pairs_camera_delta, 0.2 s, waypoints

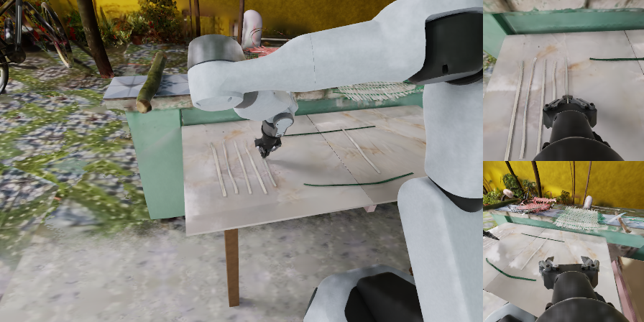R 749 -150 958, -39 2 92, 88 -29 38, 90. L 84 -17 1066, -8 47 88, 98 -11 15, 5. Camera 655, 0 -79 -61

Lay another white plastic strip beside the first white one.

L: position x=+39 y=-29 z=-13 rotation rx=+0.3 ry=+0.3 rz=+0.2 grip=-5
